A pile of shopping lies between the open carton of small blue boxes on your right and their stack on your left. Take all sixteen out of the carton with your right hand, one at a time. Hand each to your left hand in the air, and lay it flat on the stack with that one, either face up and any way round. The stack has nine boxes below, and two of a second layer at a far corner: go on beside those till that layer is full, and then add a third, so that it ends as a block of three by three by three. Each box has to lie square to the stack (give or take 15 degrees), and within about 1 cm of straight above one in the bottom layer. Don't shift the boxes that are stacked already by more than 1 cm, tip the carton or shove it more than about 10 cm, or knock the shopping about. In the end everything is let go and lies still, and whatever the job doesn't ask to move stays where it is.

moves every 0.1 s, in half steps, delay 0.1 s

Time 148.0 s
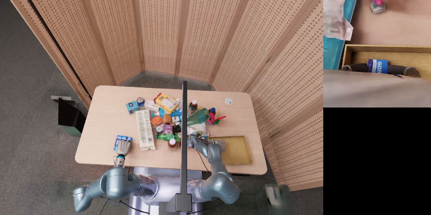C560 R603823362495577564600501507032e572738312 L438812347504598519517481597051e405729266

R500456500 L508404523470492481500
R506432499515496503490 L521398537470490477500
R502420498526492510490e610460491 L528406542470490479500
R503404493537484516490e621452472 L535410551470488479500
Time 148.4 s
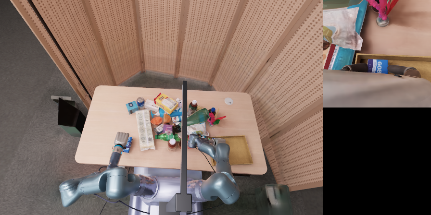C560 R600813363489571570599504511032e583735311 L440794353516599500509499600051e397714274

R497396494546476518490 L536410557470486481500
R487394494550474518490 L543412561470486481500
R476394500552472517490 L548412565470484479500
R466398502551468515490 L554414566472480479500
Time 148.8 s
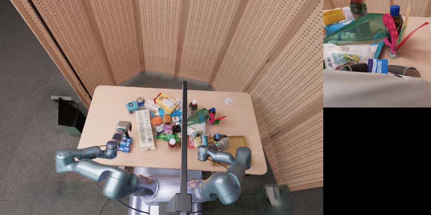C560 R596791363468540586595511531032e605726303 L448778363533592479499522597051e397691300

R460402501549466514490 L561414566471476477500
R446408504547462514490 L573418558471476473500
R438412505547460514490 L583418554470472471500
R430418504547458514490 L591426541470470469500
